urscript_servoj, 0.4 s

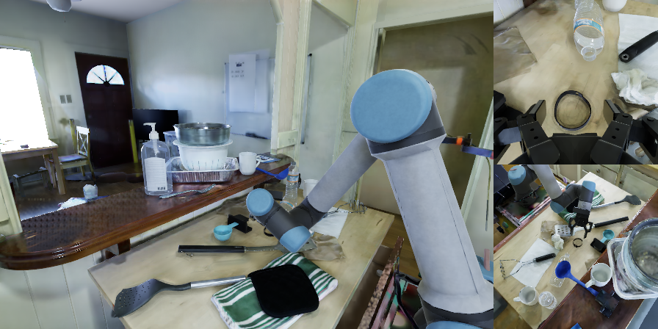R joints -180 -65 124 -175 -134 55, 550 -40 59, 31 -70 -64, -91 -41 0, 69. Camera 93 646 525, 62 -73 -28, -76 -65 2
servoj([-3.1439, -1.1270, 2.1637, -3.0622, -2.3446, 0.9589])
rq_move(47)

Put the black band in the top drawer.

servoj([-3.1618, -1.0413, 2.1553, -3.1547, -2.3363, 0.9352])
